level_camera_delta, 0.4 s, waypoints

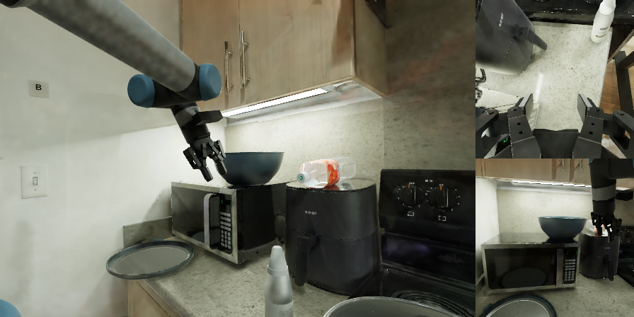R -65 37 660, 42 91 -5, -57 22 -79, 55. Camera 381, 0 0 100, 100 2 0

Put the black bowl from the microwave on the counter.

R492396623530500524493
